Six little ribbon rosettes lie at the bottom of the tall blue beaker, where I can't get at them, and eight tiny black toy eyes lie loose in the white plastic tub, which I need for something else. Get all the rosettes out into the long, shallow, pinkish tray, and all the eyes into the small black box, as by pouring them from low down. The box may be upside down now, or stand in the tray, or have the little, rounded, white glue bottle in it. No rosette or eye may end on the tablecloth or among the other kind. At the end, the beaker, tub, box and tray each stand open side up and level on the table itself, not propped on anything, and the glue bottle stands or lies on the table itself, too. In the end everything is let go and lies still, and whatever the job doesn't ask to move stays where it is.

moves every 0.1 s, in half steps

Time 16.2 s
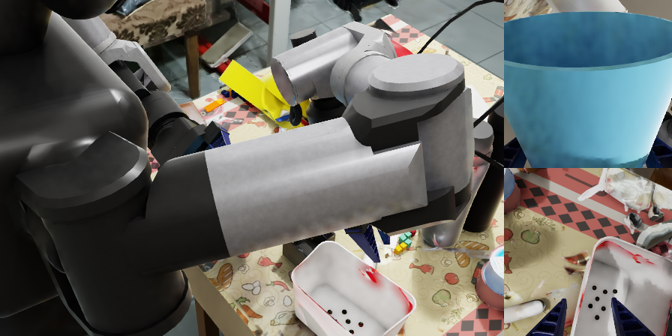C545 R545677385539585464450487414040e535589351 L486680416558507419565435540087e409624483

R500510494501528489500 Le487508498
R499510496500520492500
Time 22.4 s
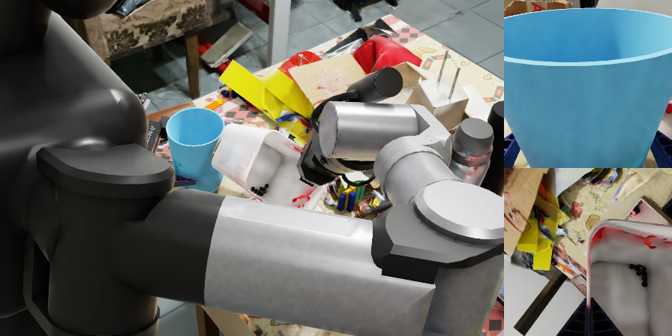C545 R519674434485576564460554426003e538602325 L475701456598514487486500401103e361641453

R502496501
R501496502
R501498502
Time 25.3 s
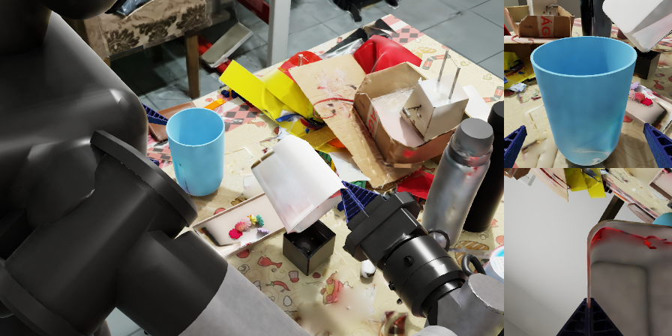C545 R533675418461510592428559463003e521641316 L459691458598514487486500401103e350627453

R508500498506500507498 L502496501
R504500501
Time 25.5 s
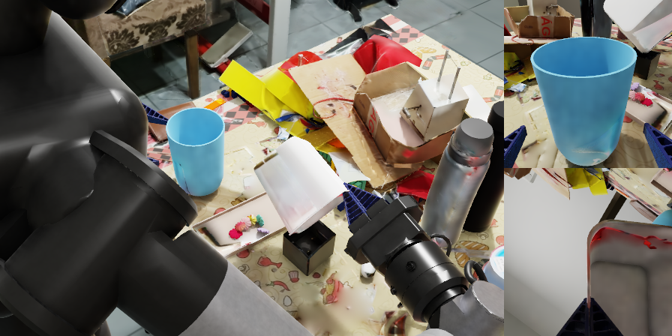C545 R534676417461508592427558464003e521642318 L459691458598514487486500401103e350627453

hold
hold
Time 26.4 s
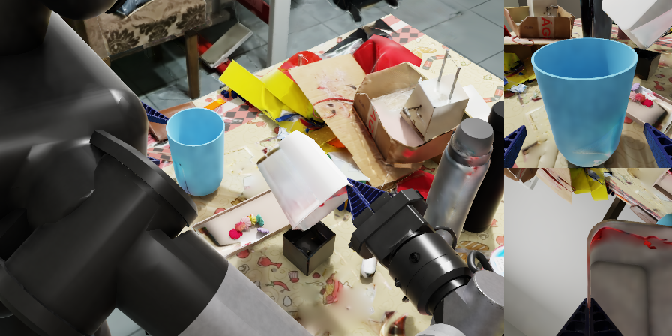C545 R536672418463516591429559461003e522638313 L460690458598514487486500401103e350627453

R493438492474498474498
R489448491474498476498
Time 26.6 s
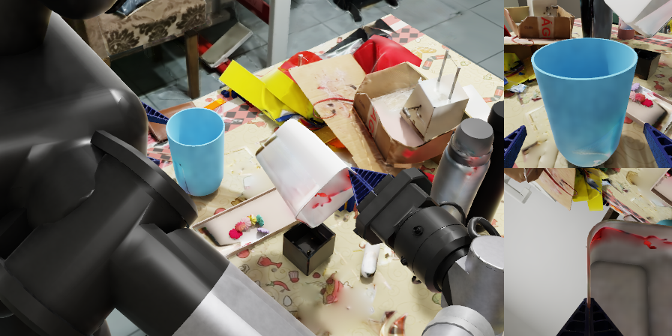C545 R536666417465528589434561455003e525629305 L460690458598514487486500401103e350627453

R492456488474496474498
R494458487472496475498
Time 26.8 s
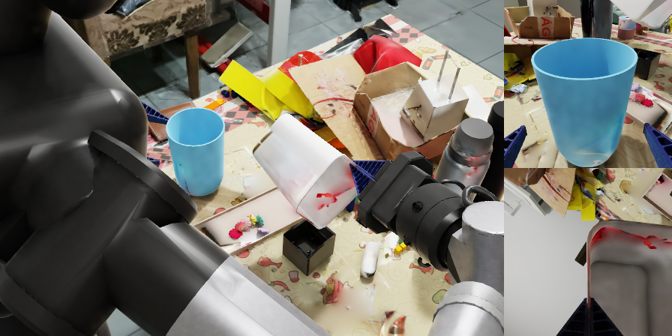C545 R536661415468540586440561448003e528619302 L460690458598514487486500401103e350627453

R497464484472498475498
R497468482474498474498
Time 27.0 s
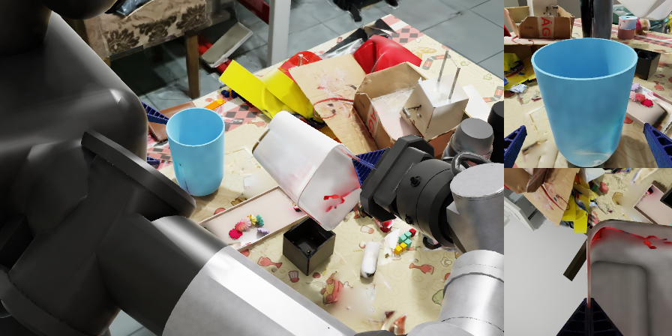C545 R536658414471549582444561443003e530612300 L460690458598514487486500401103e350627453

R498476480474498474498
R500478479472498475498
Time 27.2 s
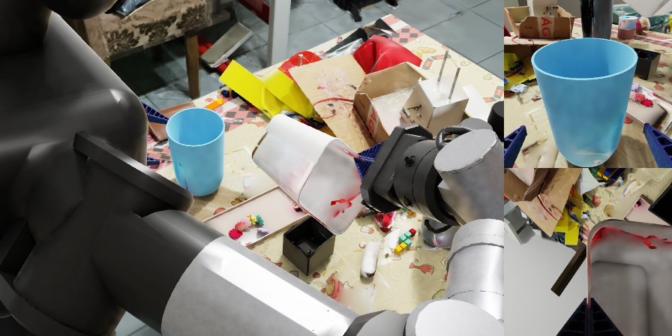C545 R536655411477562575451559436003e531602299 L460690458598514487486500401103e350627453

R502484479472498475498
R504486478473498473498
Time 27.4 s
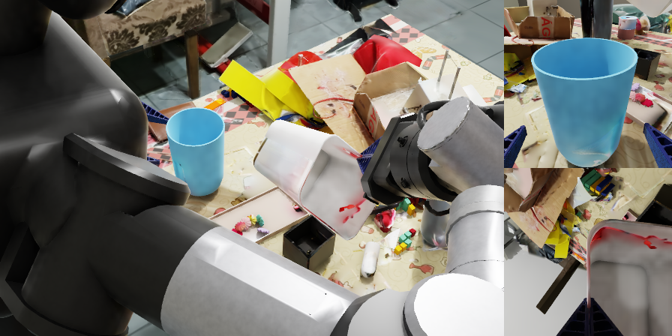C545 R537654409483572567457556429003e531595300 L460690458598514487486500401103e350627453

R503494474474506476498
R504496472475512478498
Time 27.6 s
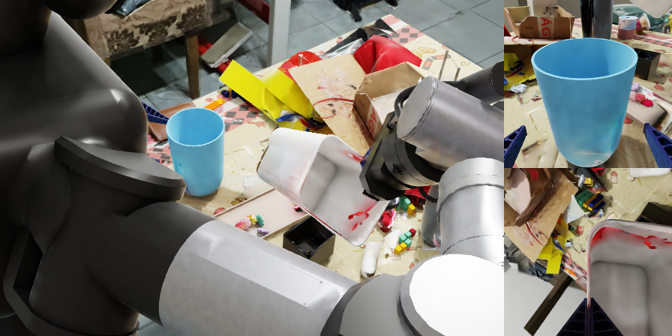C545 R538653406492579560458552426003e531591300 L460690458598514487486500401103e350627453

R503502468473512479498
R504504470473514479498
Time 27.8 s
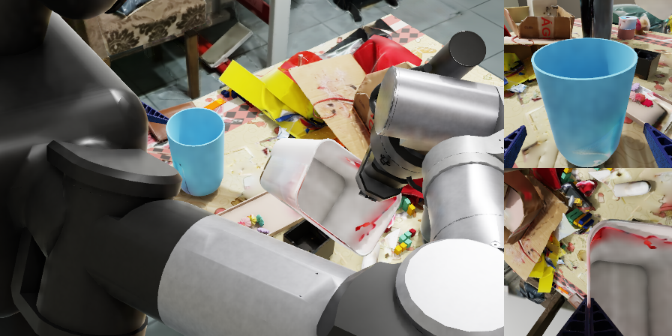C545 R539654403501585552458548423003e531588301 L460690458598514487486500401103e350627453

R504510470473514481498e508498519
R502512472473512481498e514506527
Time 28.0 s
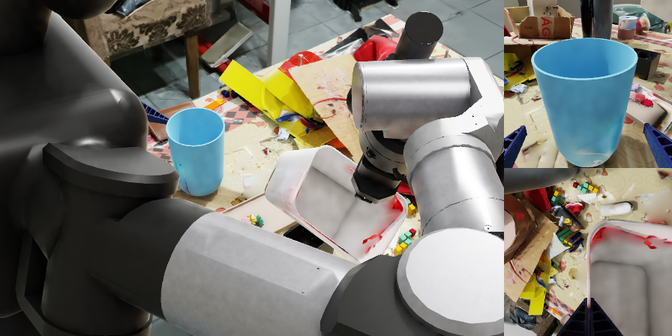C545 R539655400508589545457544421003e532587302 L460690458598514487486500401103e350627453

R503514476472514483498
R505516475472514483498
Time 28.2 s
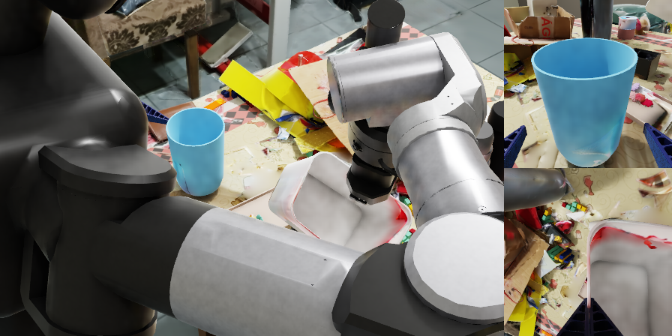C545 R540657397518593532454537419003e534588307 L460690458598514487486500401103e350627453

R507524475471514486498
R507528475471514486498
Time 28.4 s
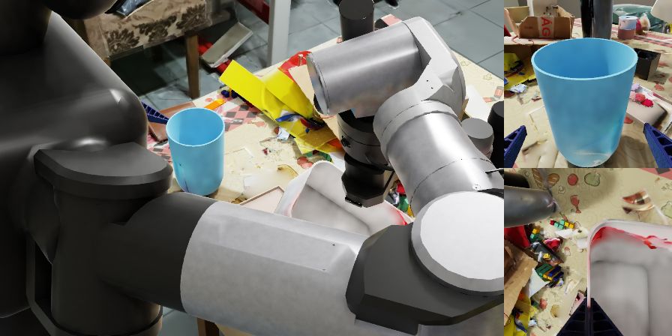C545 R541659394525595520451530418003e536589313 L460690458598514487486500401103e350627453

R508530479471516486498
R508532479469516486498
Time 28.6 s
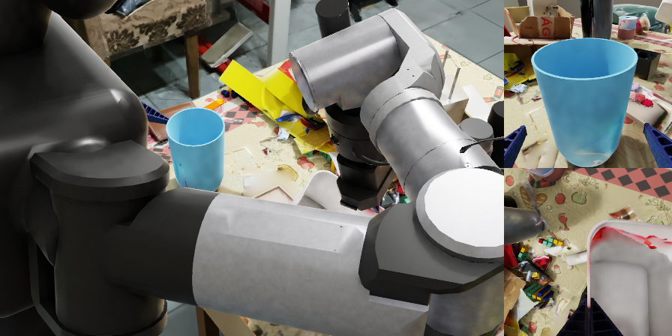C545 R542663391530595508447523418003e537591321 L460690458598514487486500401103e350627453

R509538481467516489498
R511540480468516491498
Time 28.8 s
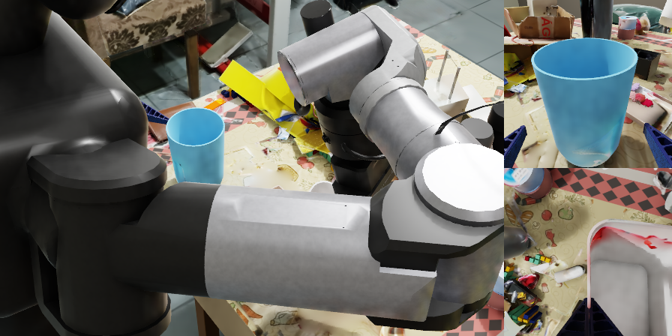C545 R543667389534594494443516419003e538594329 L460690458598514487486500401103e350627453

R511544480468516491498
R511546482468516491498
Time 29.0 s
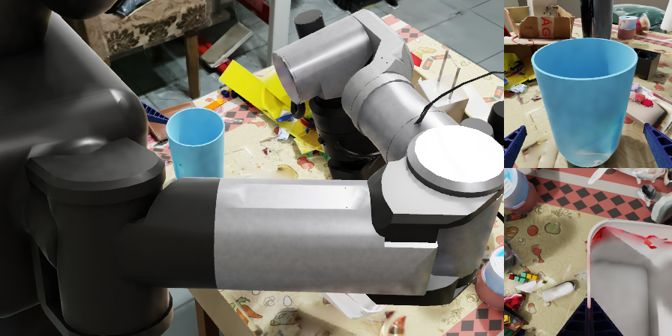C545 R543671387536591481439508421003e538596337 L460690458598514487486500401103e350627453

R510550485468516491498e489506583
R512552486468518491498e483504584
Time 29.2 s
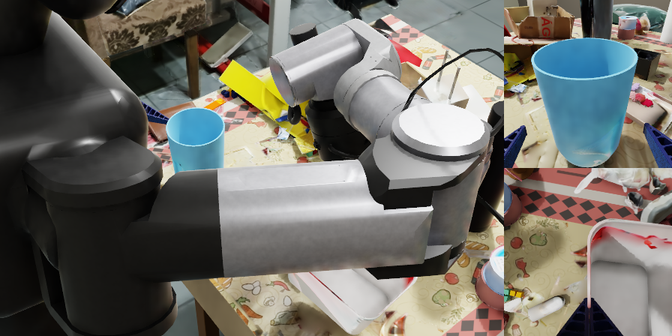C545 R544677386537587469435501424003e537598346 L460690458598514487486500401103e350627453

R514556485473514493498
R512562484478512496498
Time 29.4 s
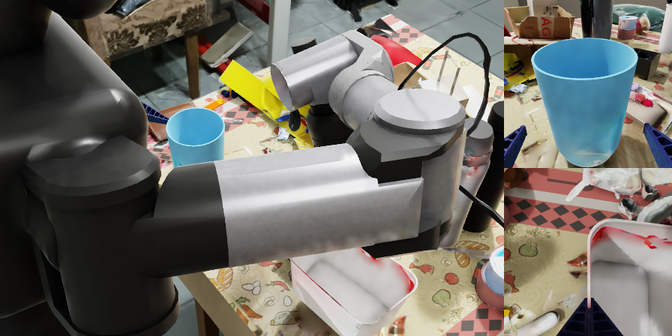C545 R545682385537583460431496427003e535600352 L460690458598514487486500401103e350627453

R508558485489506497498
R505550490e494506514
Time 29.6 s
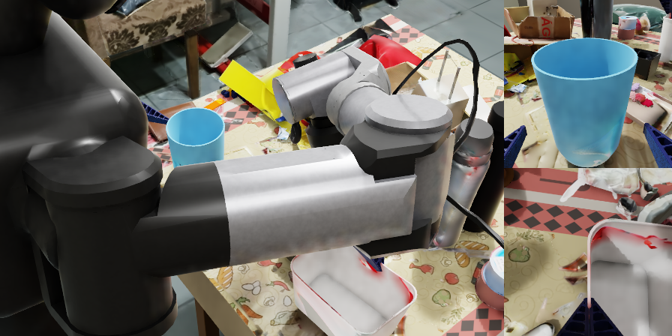C545 R545688384537582457430494429003e534603355 L460690458598514487486500401103e350627453

R502538493e496492514
R505524496
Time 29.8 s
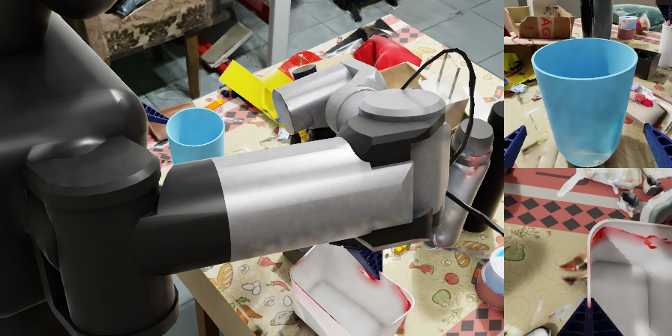C545 R545691384537582457430494429003e534602356 L460690458598514487486500401103e350627453

R503514497498500501536
R503506497500500500536
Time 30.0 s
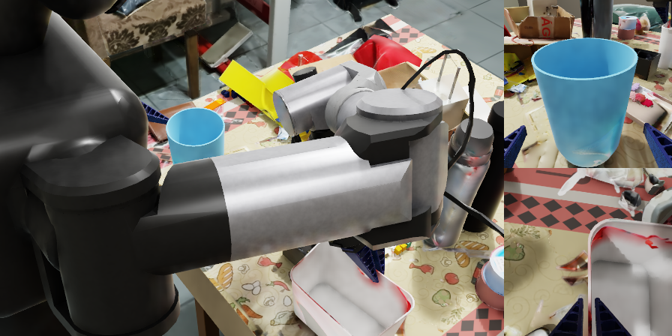C545 R546692384537582457430494428012e533602357 L460690458598514487486500401103e350627453

R501504496500502500525e498484507
R501504496500502500507e497482509
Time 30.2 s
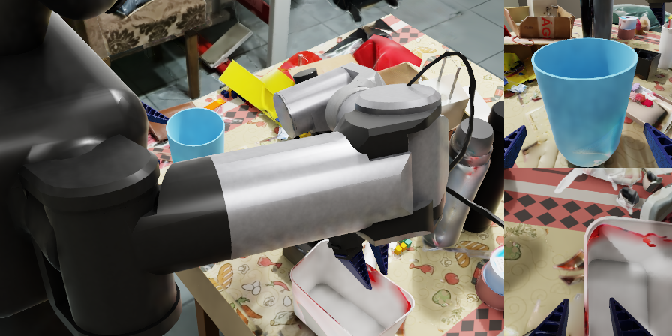C545 R545693384536582456430493429037e533601357 L460690458598514487486500401103e350627453

R502458506
R492416515
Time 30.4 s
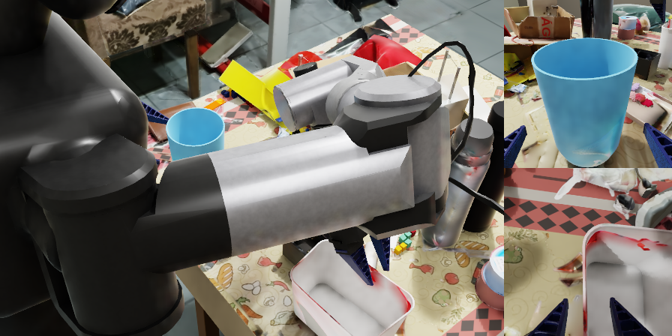C545 R545687384537582455429493429038e533598357 L460690458598514487486500401103e350627453

R478410546508500506532
R465426565514500512531
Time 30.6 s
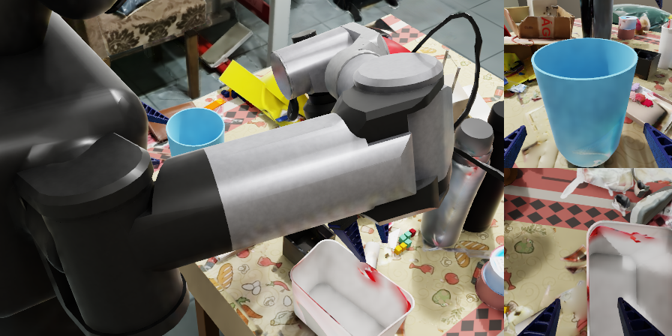C545 R542678389534584458430493429058e533593359 L460690458598514487486500401103e350627453

R464454567513500509540e482456530
R465474565510500505528e475466543
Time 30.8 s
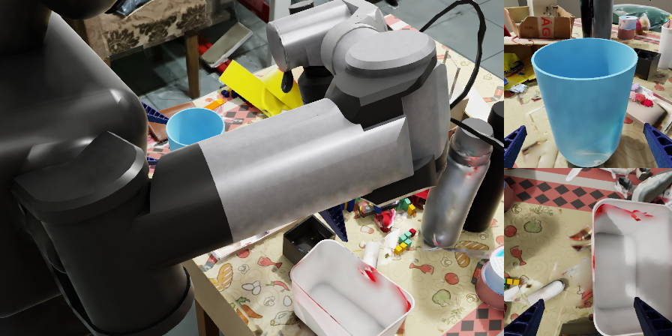C545 R538674396531587462430494429085e531589362 L460690458598514487486500401103e350627453

R472484554506502505516
R485490534
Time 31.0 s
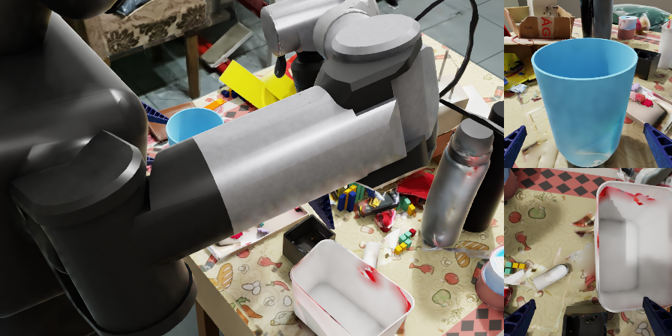C545 R535673401529588463430493429094e529588365 L460690458598514487486500401103e350627453

R486496529503502503510
R484498532503500503509
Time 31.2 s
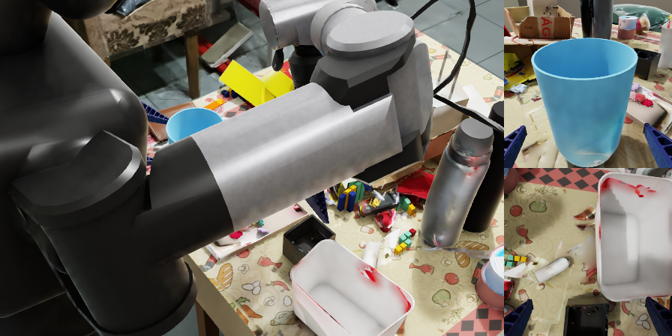C545 R533673404528589464430493429100e528588367 L460690458598514487486500401103e350627453

R484496532504500501505e480480525
R487496525e483476520
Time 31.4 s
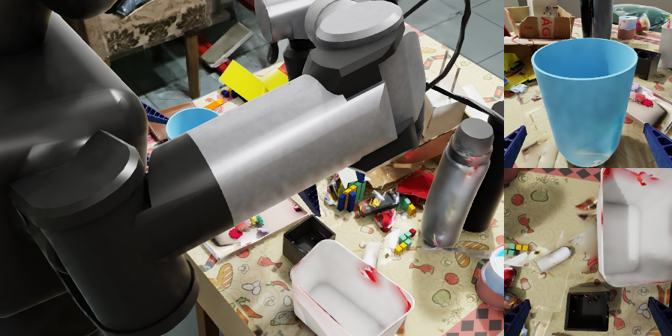C545 R531672407527590465430493429102e526587369 L460690458598514487486500401103e350627453

R495498518502502499500
R496500514
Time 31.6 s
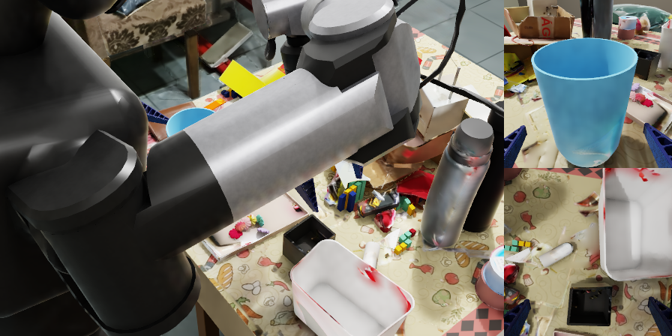C545 R531672409527590465430493429102e525586371 L460690458598514487486500401103e350627453

R495500512
R493498512
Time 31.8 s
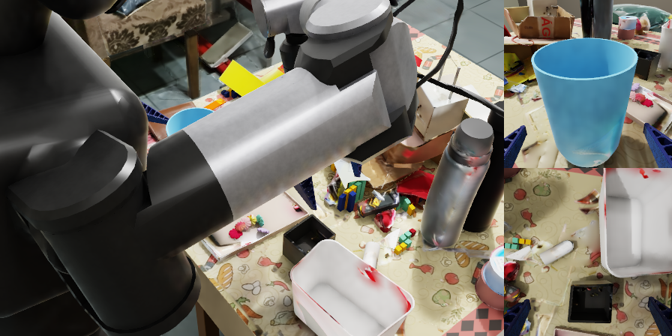C545 R530672410527590465430493429102e524586372 L460690458598514487486500401103e350627453

R495498512502500501500e488480510
R495498512e490478507
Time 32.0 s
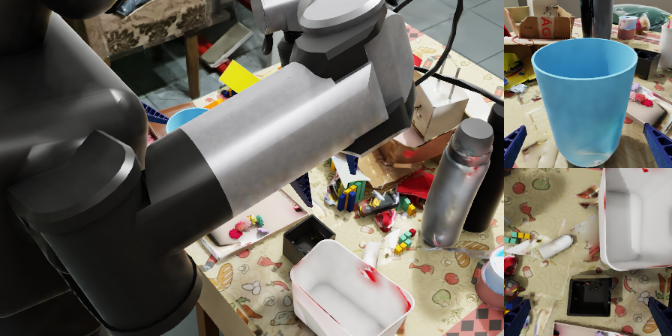C545 R529672411526590466430493429102e523585373 L460690458598514487486500401103e350627453

R501498510
R500500506
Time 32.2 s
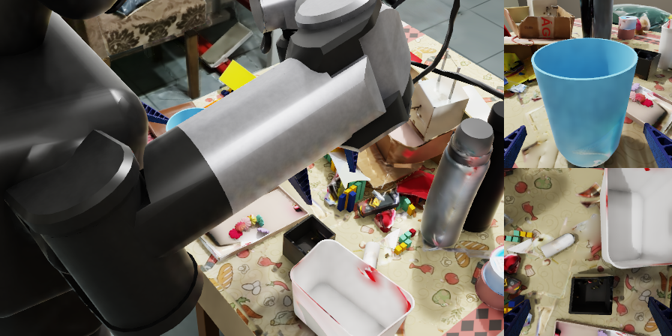C545 R529672412526590466430493429102e523585373 L460690458598514487486500401103e350627453

hold
hold
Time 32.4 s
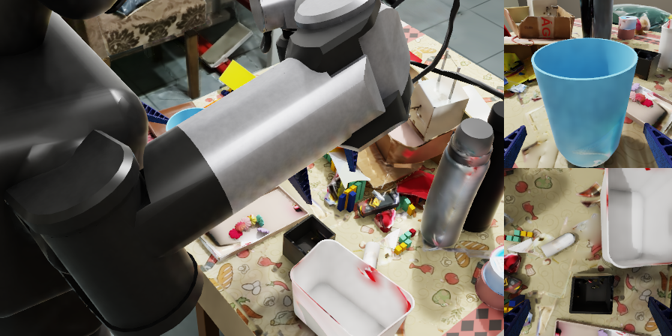C545 R529672412526590466430493429102e522585374 L460690458598514487486500401103e350627453

hold
hold
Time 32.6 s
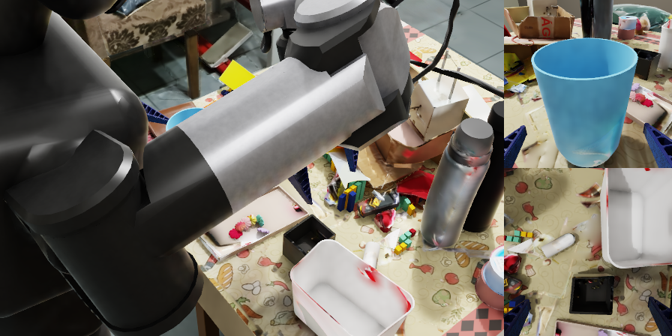C545 R529672412526590466430493429102e522585374 L460690458598514487486500401103e350627453

hold
hold
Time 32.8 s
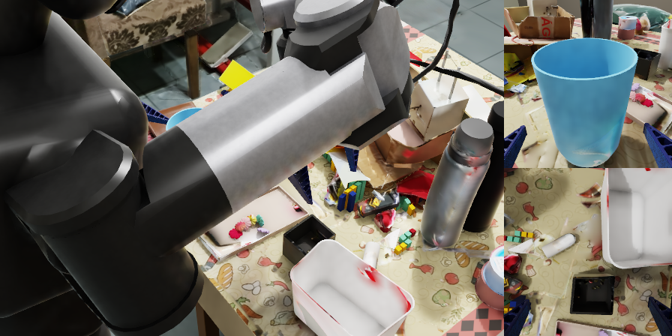C545 R529672412526590466430493429102e522584374 L460690458598514487486500401103e350627453

hold
hold
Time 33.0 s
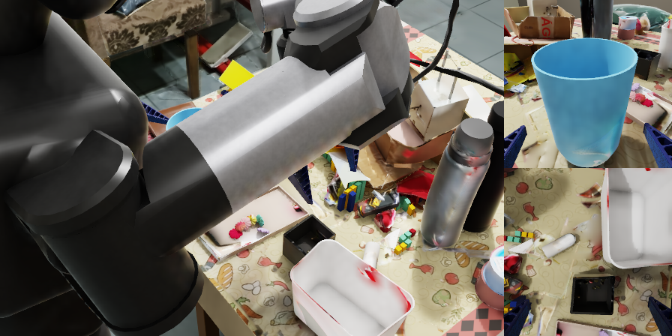C545 R529672412526590466430494429102e522584374 L460690458598514487486500401103e350627453

hold
hold
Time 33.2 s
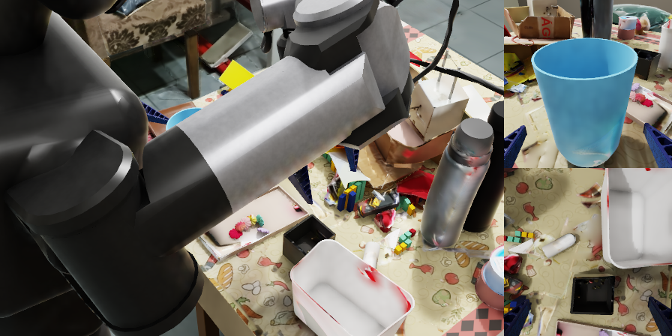C545 R529672412526590466430494429102e522584374 L460690458598514487486500401103e350627453

hold
hold
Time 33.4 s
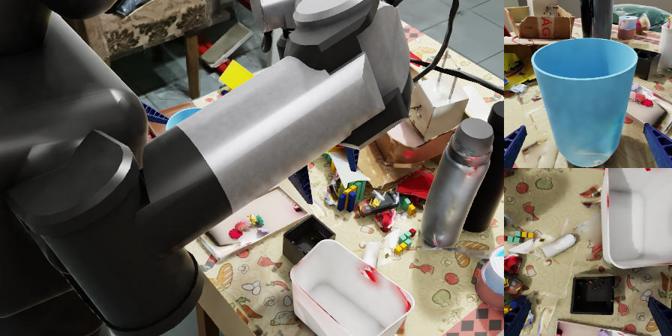C545 R529672412526590466430494429102e522584374 L460690458598514487486500401103e350627453

hold
hold
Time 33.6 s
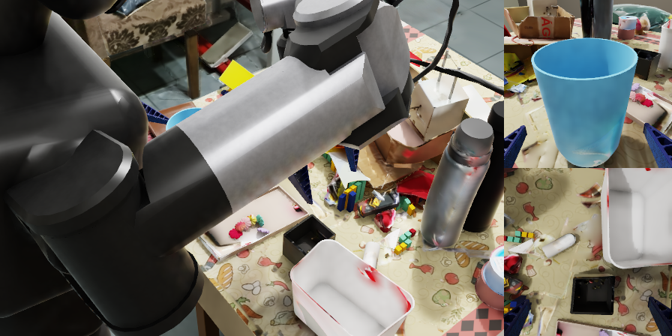C545 R529672412526590466430494429102e522584374 L460690458598514487486500401103e350627453

done
